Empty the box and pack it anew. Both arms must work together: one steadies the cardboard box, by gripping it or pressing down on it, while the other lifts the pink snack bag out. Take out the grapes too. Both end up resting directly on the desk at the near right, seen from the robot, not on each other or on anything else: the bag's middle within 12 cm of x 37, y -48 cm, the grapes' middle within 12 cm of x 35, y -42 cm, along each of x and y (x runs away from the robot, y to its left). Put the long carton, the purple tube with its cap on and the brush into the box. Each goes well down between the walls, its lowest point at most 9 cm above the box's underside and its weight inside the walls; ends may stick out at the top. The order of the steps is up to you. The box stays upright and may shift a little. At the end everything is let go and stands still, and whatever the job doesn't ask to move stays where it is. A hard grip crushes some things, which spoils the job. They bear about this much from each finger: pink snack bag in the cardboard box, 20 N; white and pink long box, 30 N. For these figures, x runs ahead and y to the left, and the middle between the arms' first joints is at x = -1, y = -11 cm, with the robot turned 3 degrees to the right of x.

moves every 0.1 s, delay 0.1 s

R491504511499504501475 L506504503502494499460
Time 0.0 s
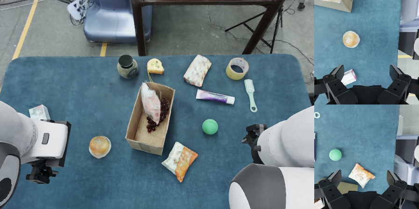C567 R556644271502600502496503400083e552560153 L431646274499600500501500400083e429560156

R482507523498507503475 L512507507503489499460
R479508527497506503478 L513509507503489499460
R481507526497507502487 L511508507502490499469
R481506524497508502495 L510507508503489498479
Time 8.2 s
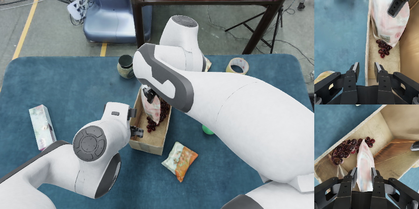C567 R493684333475594478427466440027e543575242 L472684304510592537598496483030e440554203

R497511497
R497511497
R500500500
R500500500
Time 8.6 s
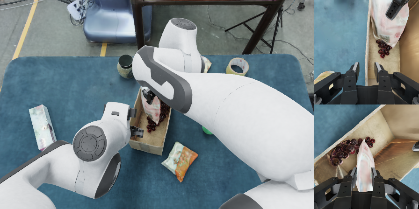C567 R493686332474594478427466440027e543575242 L472684304510592537598496483030e440554203

hold
hold
hold
L500500500500500500470
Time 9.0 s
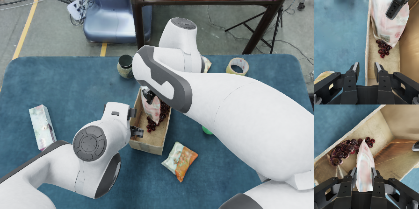C567 R493686332474594478427466440027e543576242 L472684304510592537598496483030e440554203

L500500500500500500470
L500500500500500500474
L500500500500500500484
L500500500500500500494
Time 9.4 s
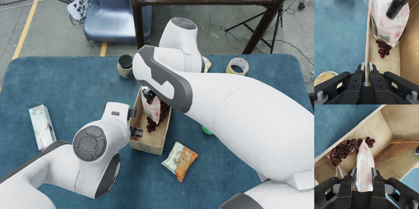C567 R493686332474594478427466440027e543575242 L472684304510592537598496483005e440554203

L500500500500500500495
L500500500500500500495
L500500500500500500495
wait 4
R500494500
R500488500
R500475500
R500464500
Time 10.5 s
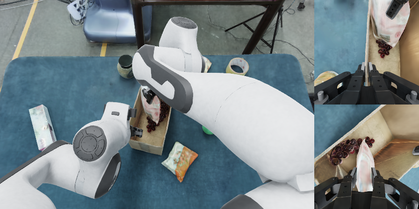C567 R493682332474594478427466440027e544574241 L472684304510592537598496483005e440554203

R501459500
R501461499
R501466499
R500464499
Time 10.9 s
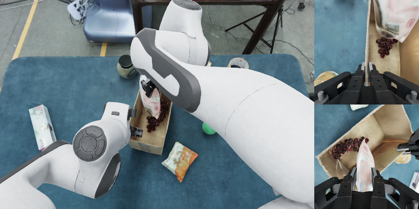C567 R493667332474594478427466440027e544571237 L472684304510592537598496483005e440554203

R500462499
R501460499
R501475499
R501478500
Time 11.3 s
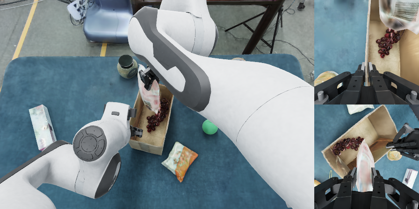C567 R493653332474594478427466440027e545568234 L472684304510592537598496483005e440554203

R501479500
R501472500
R501476498
R501486499
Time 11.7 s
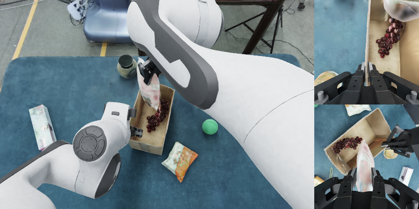C567 R493645332474594478428466440027e545568233 L472684304510592537598496483005e440554203

R501489500
R501488500
R501488499
R501489499
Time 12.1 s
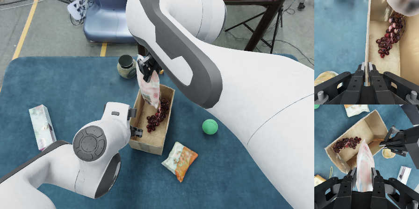C567 R492642333474594478428466440027e545567232 L472684304510592537598496483005e440554203

R501489499
R501489499
R501490499
R501493498
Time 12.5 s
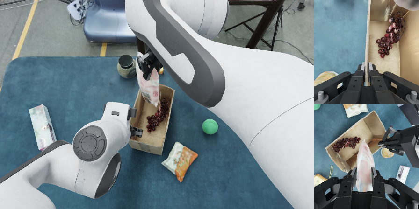C567 R492639333474594478428466440027e545567232 L472684304510592537598496483005e440554203

R501495499
R501497499
R501497499
R501497499
R501497499
R501497499
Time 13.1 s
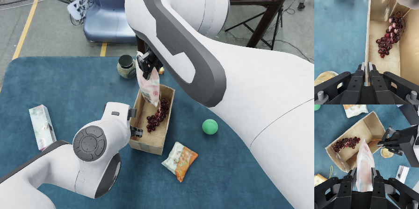C567 R493639332474594478427466440027e545567232 L472684304510592537598496483005e440554203

R501498499
hold
hold
hold
R513500492499501502500 L500500500500500500535
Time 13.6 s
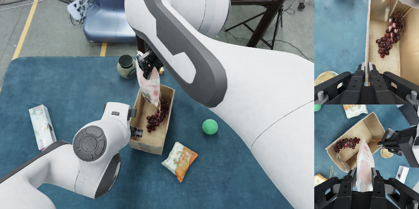C567 R493638332474594478427466440027e546566231 L472684304510592537598496483005e440554203

R526500484497501504500 L500500500500500500535
R528499483497501505500 L500500500500500500533
R525499485498501506500 L500500500500500500523
R522501483498500506500 L500500500500500500513
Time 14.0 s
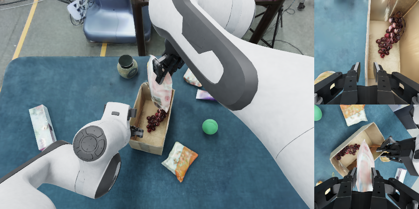C567 R503638327469592475428460443027e549563226 L472684304510592537598496483036e440554203

R529501479497501506500
R521499487498501504500
R517499488498500504500
R519501485497500505500
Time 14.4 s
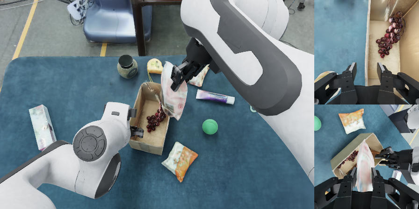C567 R514638320462588471431452446027e553560221 L472684304510592537598496483040e440554203

R532501480497501507500
R523499488499501505500
R516502488498501504500 L499490496
R517505485497500505500 L498481492
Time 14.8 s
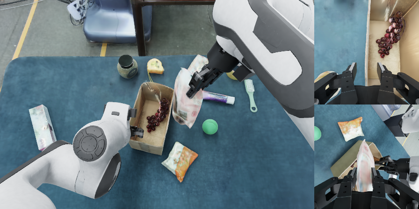C567 R523638315457585469433447448027e555559218 L472684304511592537598496483040e441554200

R531507480496501507500 L497473489
R524503488498501505500 L498483492
R516504489498501504500 L494490496499501501500
R516508487497500505500 L491492498498502501500
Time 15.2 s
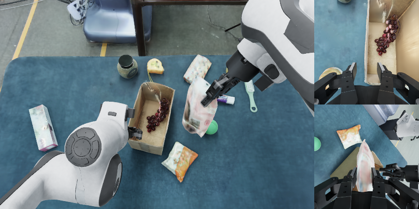C567 R533640310451580465436440452027e558558216 L471676300510593536598496482040e442554189

R529512481496501507500 L490486497498503501500
R522508489498501505500 L495488497
R515509491499501504500 L493498500499506501540
R515512489498500505500 L487504504498510503540
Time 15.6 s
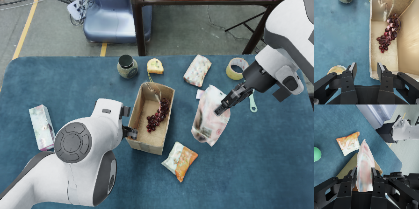C567 R542644304445575463440434455027e560559217 L468672300510593534597498476044e441554185

R527518483496501507500 L481505506497511503540
R521512490497501505500 L490501505498507502532
R514512492498500504500 L492502504498507502523
R513515490498500504500 L489504504498510502513
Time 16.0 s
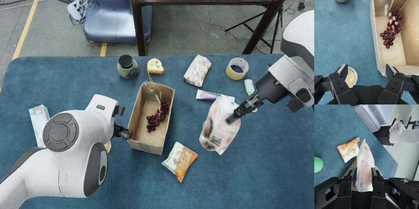C567 R551650299440569460444428459027e563560219 L463673301510595530593501464081e439553189

R525523485496501506500 L481505507497512502500
R520517491498501505500 L488503506498508501500
R514515493498500504500 L492502505498507501500
R513516492498500504500 L489503505498510502500
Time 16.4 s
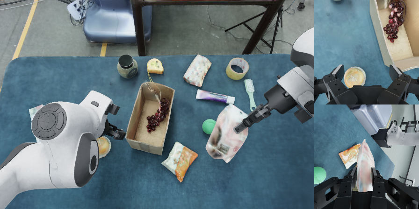C567 R559657295435563458448423463027e567562223 L457675303512596526587502451085e437553192

R521526486496501506500 L481505507497511502500
R517520491498501505500 L487504506498507502500
R514515493498500504500 L491503505498508501500
R514515492498499504500 L489503504498511502500
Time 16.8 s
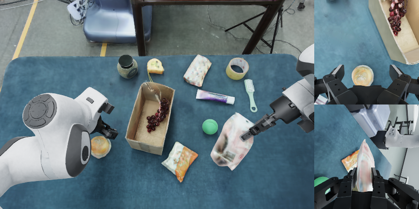C567 R566665291431557456453418467027e572566228 L452677305512597521580503440085e435553196

R523525487496500506500 L481504507497512501500
R518521492497501504500 L487503506498507501500
R514515494498500503500 L490503505498507501500
R514515492498499504500 L488504505498510501500
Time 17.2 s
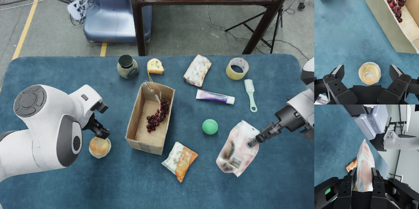C567 R574674286427550453458414472027e577572234 L445678307513598516569502428085e433553201

R522525486496501506500 L482505507497512501500
R518521491497501505500 L486503506498507501500
R515515494498500504500 L490502505498507501500
R514514493498499504500 L488503504498511501500
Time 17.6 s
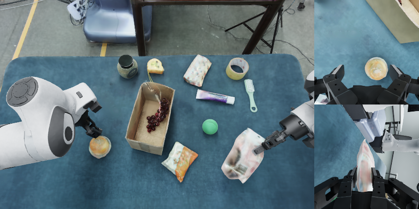C567 R580681282424544452463410476027e582578238 L440679308513598512560501420085e431554204

R522525488497500506500 L482505507497512500500
R518521490498501505500 L486504507498507500500
R512518496498500504500 L489503505498508500500
R508519497497499504500 L487503505498512500500
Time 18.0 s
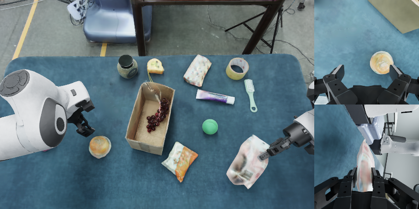C567 R587691278421537451469407480027e589588243 L434681310514599506546499411085e429555209

R512531493496500506500 L481505507497512500500
R510533494497501506500 L476506510497514500500
R505523500498501504500 L477507510497518500500
R499513505 L473506510496519499500
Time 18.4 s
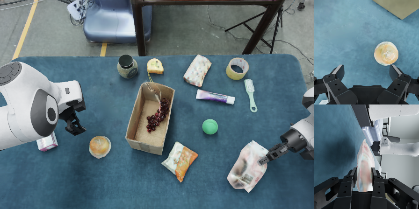C567 R591702276418529450475404485027e593595247 L426683313515599500527496404085e427556215

R498514504 L472507511496518498500
R500509501500500500528 L473507511496518498500
R501504501501500500528 L474507511496518498500
R500500501501500500525 L474507510496518497500
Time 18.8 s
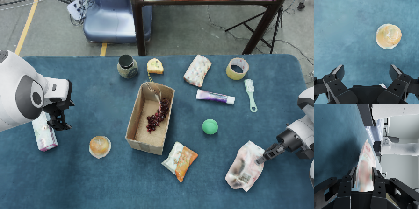C567 R590705277419529450475404485038e594599248 L415687316516598490500490401085e422560223

R499500500500500500517 L473506511497518496500
R499501500500500500509 L473506510497518496500
L473506510496518497500
L474507511496518496500
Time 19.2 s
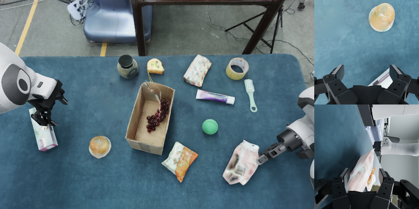C567 R590705277419529450475404485055e594599248 L404689320518597481472486405085e416565232

L473507512497518495500
L472507510497518494500
L473506510497518494500
L474506511496518494500
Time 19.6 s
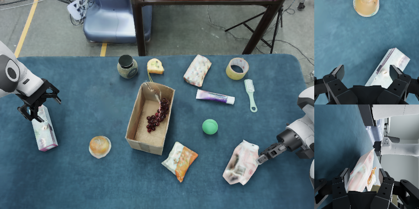C567 R590705277419529450475404485055e594599248 L392692323519594472446487417085e410573240

L474506511497518494500
L473506511497517493500
L473506511497517493500
L476505510497516493500
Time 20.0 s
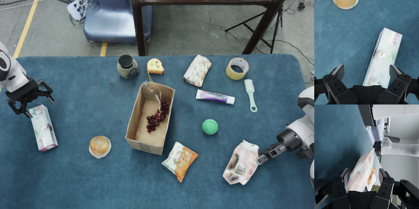C567 R590705277419529450475404485055e594599248 L381695327520591464425490434085e404582248

L480505509497513494500
L484503507498510495500
L490501504499505497500
L493501503499504498500
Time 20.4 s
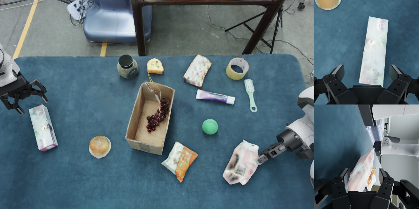C567 R590705277419529450475404485055e594599248 L375697329521589459416495446085e399591253

L493501502499505497500
L491502504499505497500
L492503504499504498500
L493502503499505498500
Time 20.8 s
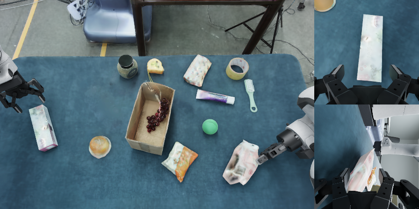C567 R590705277419529450475404485055e594599248 L372698330521587456412497452085e398595255

L494500503499505498500
L492501503499504498500
L494501502
L498501501
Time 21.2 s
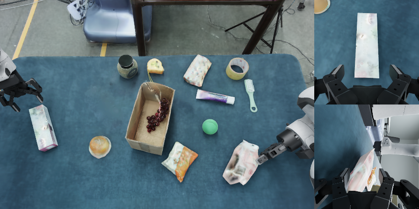C567 R590705277419529450475404485055e594599248 L369699331521586454410499457085e397598256

hold
hold
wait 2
R513497507
R526494515
